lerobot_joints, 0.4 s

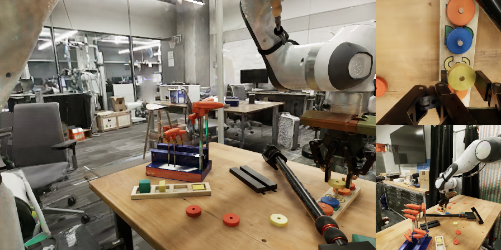R joints -14 33 0 -100 0 134 -14, 650 -156 59, 0 0 -100, 2 100 0, 35. Camera 50 -299 315, 64 74 -21, 75 -66 -3
{"j1.pos": -13.6, "j2.pos": 33.1, "j3.pos": 0.0, "j4.pos": -99.9, "j5.pos": 0.4, "j6.pos": 133.7, "j7.pos": -13.5, "grip.pos": 44}

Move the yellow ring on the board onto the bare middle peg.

{"j1.pos": -13.5, "j2.pos": 33.6, "j3.pos": -0.1, "j4.pos": -100.0, "j5.pos": 0.3, "j6.pos": 134.5, "j7.pos": -13.3, "grip.pos": 1}
